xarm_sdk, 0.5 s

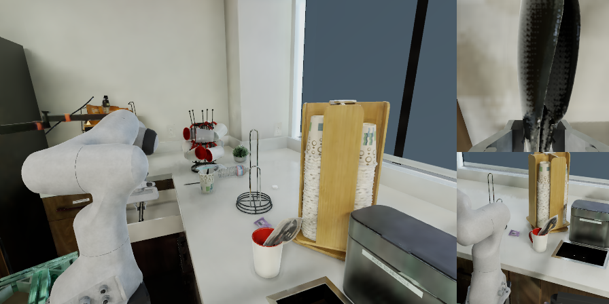R 214 625 -94, -10 -30 -95, 95 -30 0, 22. Camera -14 -582 506, 55 80 -26, 82 -58 -4
arm.set_servo_cartesian([214.0, 625.3, -93.8, -179.8, 18.2, 72.4])
arm.set_gripper_position(238)

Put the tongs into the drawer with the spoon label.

arm.set_servo_cartesian([214.8, 626.9, -136.4, -179.7, 18.3, 72.4])
arm.set_gripper_position(184)
